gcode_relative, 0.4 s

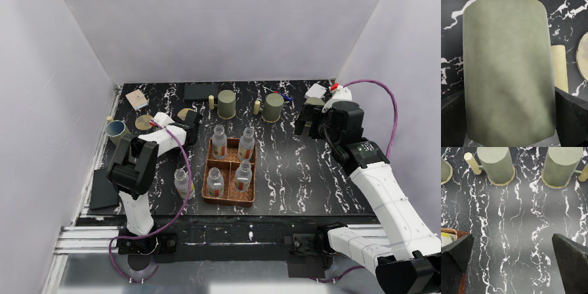R 343 -249 257, 89 3 -46, -2 -100 -9, 90. L 421 255 38, 50 62 -60, 85 -49 21, 81. Camera -98 44 853, 50 1 -86, 1 -100 -1

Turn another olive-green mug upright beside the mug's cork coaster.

T2 G91 G1 X0.4 Y-0.1 Z1.8 A0.2 B-0.2 C-0.2 S39.2
